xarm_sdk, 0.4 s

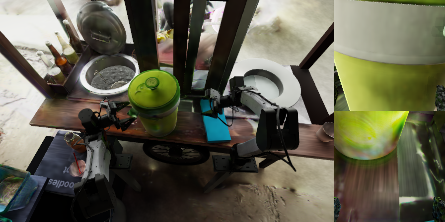R 256 -159 135, 16 82 -55, 99 -11 13, 90. L 181 197 199, 48 -88 0, -88 -48 2, 94. Camera -251 -3 855, 55 4 -83, 3 -100 -3
right.set_servo_cartesian([255.7, -159.2, 134.7, 167.3, -55.4, 94.4])
right.set_gripper_position(817)
left.set_servo_cartesian([181.1, 196.5, 198.9, 84.1, -88.7, 34.5])
left.set_gripper_position(850)

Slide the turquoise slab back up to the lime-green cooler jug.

right.set_servo_cartesian([232.5, -225.7, 117.1, 174.1, -36.4, 91.3])
right.set_gripper_position(816)
left.set_servo_cartesian([182.0, 195.8, 203.1, 72.7, -89.3, 45.2])
